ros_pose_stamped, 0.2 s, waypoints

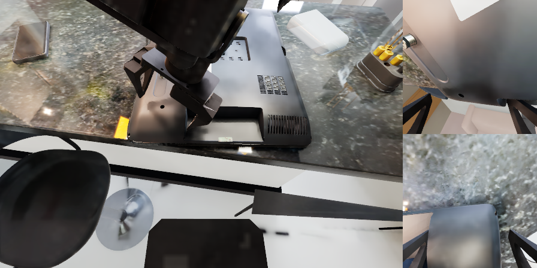R 792 -143 41, 31 -13 -94, -10 -99 11, 100. L 419 86 52, -7 41 -91, -44 -83 -35, 100. Base. Camera 218 24 308, 50 0 -87, 0 -100 0
right_pose: {position: {x: 0.7918, y: -0.1430, z: 0.0407}, orientation: {x: 0.985, y: -0.039, z: 0.159, w: 0.060}}
right_gripper: {position: 0.1000}
left_pose: {position: {x: 0.4189, y: 0.0863, z: 0.0523}, orientation: {x: -0.953, y: 0.212, z: 0.081, w: 0.199}}
left_gripper: {position: 0.0998}
base: {forward: 0.0000, left: 0.0000, turn_left: 0.000}

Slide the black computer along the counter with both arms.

right_pose: {position: {x: 0.7918, y: -0.1430, z: 0.0387}, orientation: {x: 0.986, y: -0.027, z: 0.157, w: 0.057}}
right_gripper: {position: 0.0990}
left_pose: {position: {x: 0.4198, y: 0.0805, z: 0.0518}, orientation: {x: -0.952, y: 0.216, z: 0.080, w: 0.204}}
left_gripper: {position: 0.0993}
